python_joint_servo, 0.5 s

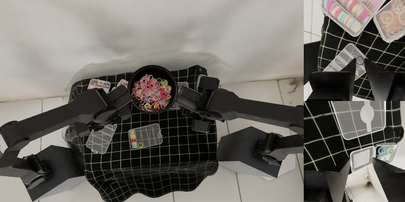R joints -1 91 52 -45 21 -16, 196 -196 36, 37 -11 -92, 89 -25 38, 43. L joints 3 99 65 -59 -2 -77, 152 157 37, 0 6 -100, 31 -95 -6, 15. Camera -2 6 829, 27 -2 -96, -9 -100 0
right.servo_j([-0.019, 1.589, 0.911, -0.789, 0.374, -0.283])
right.gripper.move(0.043)
left.servo_j([0.059, 1.731, 1.134, -1.022, -0.031, -1.338])
left.gripper.move(0.015)

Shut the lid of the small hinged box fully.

right.servo_j([-0.012, 1.605, 0.888, -0.754, 0.381, -0.280])
right.gripper.move(0.044)
left.servo_j([0.059, 1.733, 1.136, -1.025, -0.030, -1.435])
left.gripper.move(0.008)
